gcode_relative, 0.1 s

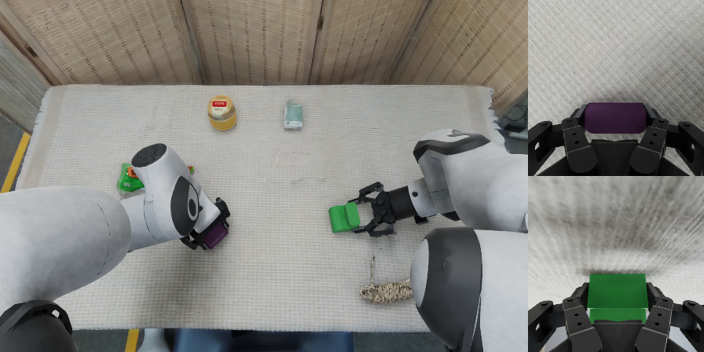R 473 -234 24, -10 78 -62, -99 -13 0, 59. L 417 131 24, -24 -25 -94, -74 68 1, 59. Camera 228 -7 866, 39 2 -92, 2 -100 -1

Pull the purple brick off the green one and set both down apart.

T1 G91 G1 X0.0 Y0.9 Z1.0 A0.0 B0.0 C0.0 S84.5
T2 G91 G1 X-0.7 Y0.0 Z1.8 A0.0 B0.0 C0.0 S84.8
